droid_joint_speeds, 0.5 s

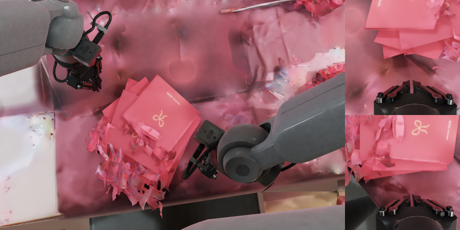R joints 25 56 -108 123 112 -21 43, 263 -77 21, 12 15 -98, 79 -62 0, 9. L joints 145 71 -60 -76 -35 -6 39, 457 156 20, -14 -14 -98, -80 59 3, 9. Camera 116 16 1076, 24 -3 -97, -11 -99 0

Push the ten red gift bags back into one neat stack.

[0.02, 0.03, -0.03, 0.00, 0.02, 0.04, -0.01, 0.91, 0.00, 0.00, 0.00, 0.00, 0.00, 0.00, 0.00, 0.92]
